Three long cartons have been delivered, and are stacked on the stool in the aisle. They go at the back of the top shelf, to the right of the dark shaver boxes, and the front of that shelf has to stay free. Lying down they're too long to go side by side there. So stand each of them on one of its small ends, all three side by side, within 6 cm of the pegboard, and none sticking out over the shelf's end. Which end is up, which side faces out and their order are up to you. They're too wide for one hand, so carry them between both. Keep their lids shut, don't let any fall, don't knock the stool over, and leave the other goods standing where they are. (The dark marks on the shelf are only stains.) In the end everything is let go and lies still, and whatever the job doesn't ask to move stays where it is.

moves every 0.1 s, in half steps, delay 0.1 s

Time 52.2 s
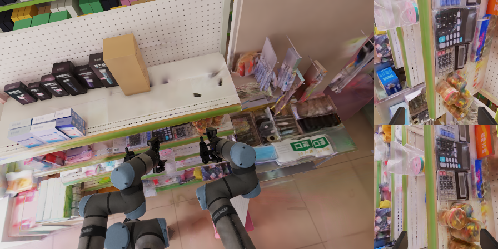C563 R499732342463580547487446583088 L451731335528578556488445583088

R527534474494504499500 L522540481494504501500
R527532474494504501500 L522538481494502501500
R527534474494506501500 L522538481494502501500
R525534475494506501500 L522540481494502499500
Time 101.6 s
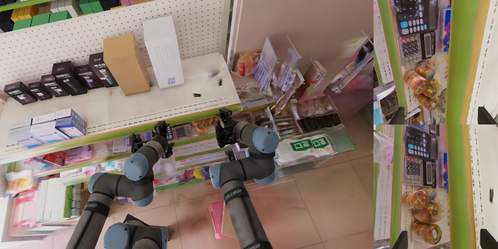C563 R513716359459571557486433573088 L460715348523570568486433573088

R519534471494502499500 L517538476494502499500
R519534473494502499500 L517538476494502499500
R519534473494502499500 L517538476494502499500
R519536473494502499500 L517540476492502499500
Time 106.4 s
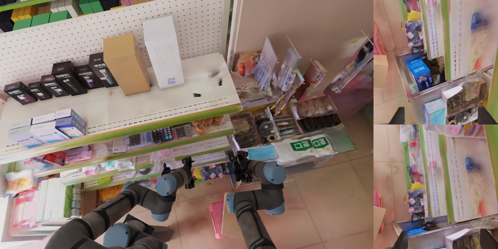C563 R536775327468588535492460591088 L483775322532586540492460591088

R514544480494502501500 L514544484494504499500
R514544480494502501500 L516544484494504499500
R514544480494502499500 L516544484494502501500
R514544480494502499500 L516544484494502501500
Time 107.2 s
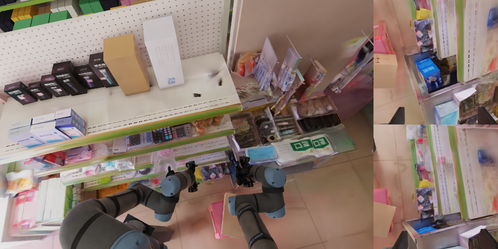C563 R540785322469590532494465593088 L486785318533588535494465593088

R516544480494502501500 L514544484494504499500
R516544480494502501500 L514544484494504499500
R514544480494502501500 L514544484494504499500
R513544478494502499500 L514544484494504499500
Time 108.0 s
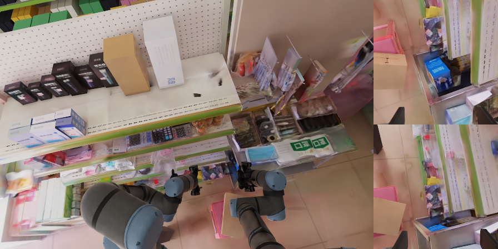C563 R543796317470591527496470595088 L490796314535589529496470595088

R514544480494504501500 L515542488494502499500
R514544480494504501500 L514542486494504499500
R514544480494502501500 L514542486494504499500
R514544480494502501500 L516542486494504499500
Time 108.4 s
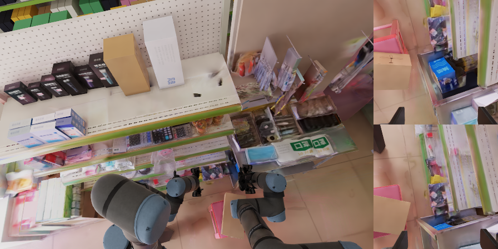C563 R545801315470592526497472596088 L491801313535590526497473596088

R514544480494502501500 L516542486494504501500
R514542480494502499500 L516542486494504501500
R514542480492504499500 L515542488494502501500
R514542480492504499500 L515542488494502499500
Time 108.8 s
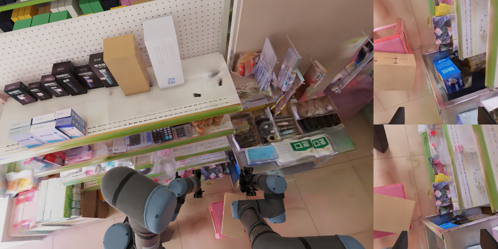C563 R547807312470593523498475597088 L493806311535591523499475597088

R514544480492504501500 L515542488494502499500
R514544480494504501500 L516544486494502499500
R514544480494502501500 L516544486494504499500
R514544480494502501500 L516544486494504501500
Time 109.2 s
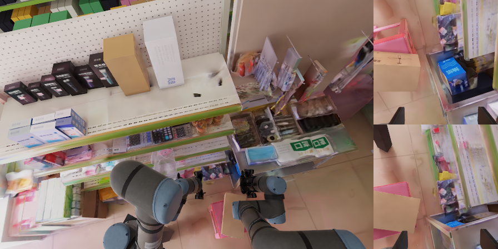C563 R549812310471593521499478598088 L495812310536591521499478598088

R514544480494502501500 L514544486494504501500
R514544480494502501500 L514542486494504501500
R514544480492504501500 L514542486494502499500
R514544480492504499500 L514542486494502499500
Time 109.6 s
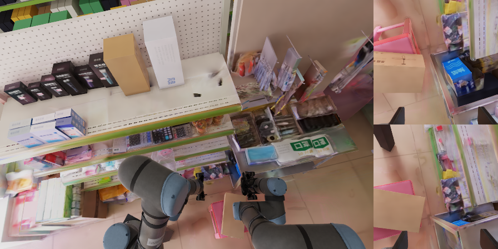C563 R550817308471594519500480598088 L496817308536592518501481598088

R514544480492504499500 L516542486494502499500
R514542480494504499500 L516542486492504499500
R514542480494504501500 L516542486492504501500
R514542480494502501500 L514544486492504501500
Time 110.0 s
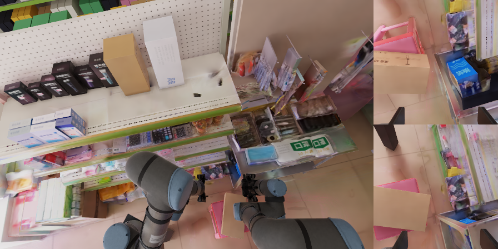C563 R552822305471594516502484599088 L498822306536592515502484599088

R514544480494502501500 L514544486494504501500
R514544480494502501500 L514544486494504501500
R514544480494502501500 L514542486494502499500
R514542482494504501500 L514542486494502499500
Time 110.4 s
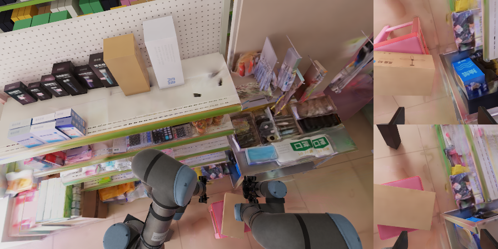C563 R554828303471595514503486599088 L500827304536593511504487599088

R514542482492504501500 L516542486492502499500
R512542482492504501500 L516544486492504501500
R512544482492504501500 L516544486492504501500
R512544480492504501500 L514544486492504501500
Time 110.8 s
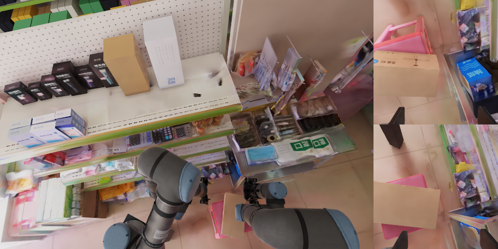C563 R556833300471595511504489599088 L502832303536593508505490599088

R514544480492502501500 L514544486492504501500
R514542482494502501500 L514544486494502501500
R514542482494502501500 L514544486494502501500
R514542482494502501500 L514544486494502501500
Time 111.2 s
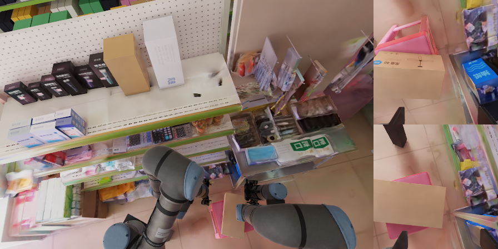C563 R557838298471595509506493600088 L503838301536593505506493600088

R514544482494504501500 L514542486494504499500
R512544480494504501500 L514542486492504499500
R512544480492504501500 L516542486492504499500
R512544480492504501500 L516544486492504501500
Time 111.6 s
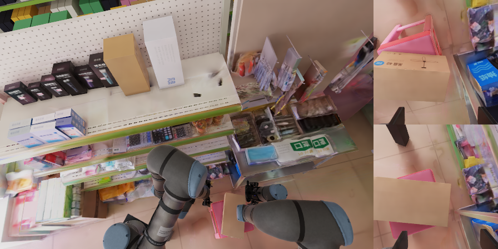C563 R559843296471595506507496600088 L505843300536593502507496600088

R514544482492504501500 L516544484492504501500
R514542482492504501500 L514544486492504501500
R514542480492502501500 L514544484492502501500
R514542480494502501500 L514544486494502501500
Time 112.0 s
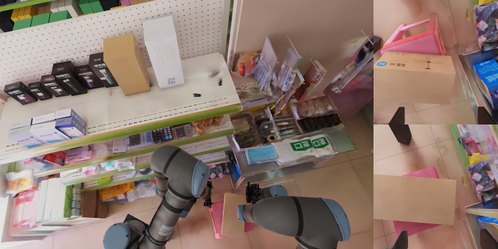C563 R560848293471596504509499600088 L507848298536593498509499600088

R514544480494502501500 L514544484494502501500
R512544480494502501500 L514544486494504501500
R512544482494504501500 L514544486492504501500
R512544482492504501500 L514544484492504501500
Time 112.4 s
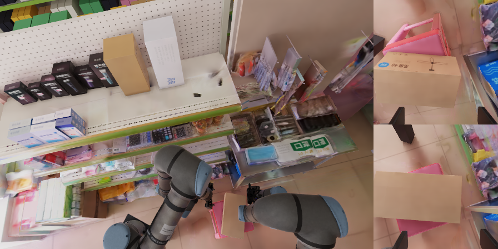C563 R562854291470595501509502600088 L508853296535593495510502600088

R514544482492504501500 L514544484492504501500
R514542482492504501500 L514544484492504501500
R514544480492504501500 L514544484492504501500
R514544480492502501500 L514544486492504501500
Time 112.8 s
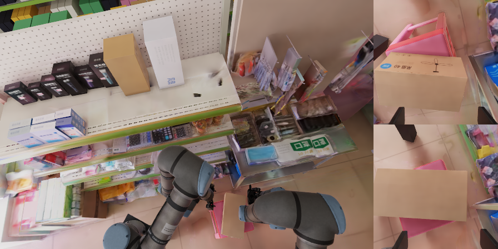C563 R564859289470595499511505599088 L510859295535593491511505599088

R514544480492502501500 L514544486492504501500
R514544480492502501500 L514544486492502501500
R514544480494504501500 L516544484492502501500
R514544480494504501500 L516544484494502501500
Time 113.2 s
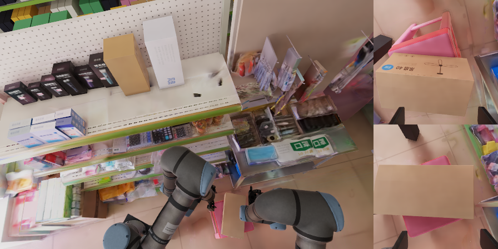C563 R565864286470595496512508599088 L512864293534593488513508599088

R514544480494504501500 L516544484492504501500
R512542482494504501500 L514542484494504501500
R512542480492502501500 L514542486492504501500
R512542480492502501500 L514544486492504501500
